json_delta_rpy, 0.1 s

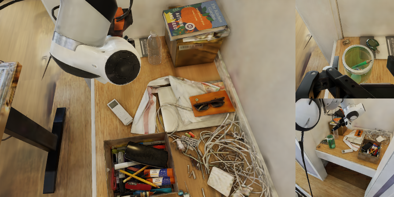R 619 111 272, -20 78 -60, 98 18 -10, 80. Camera 720 -371 769, 3 46 -89, 100 -7 0

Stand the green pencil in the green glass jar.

{"done": true}
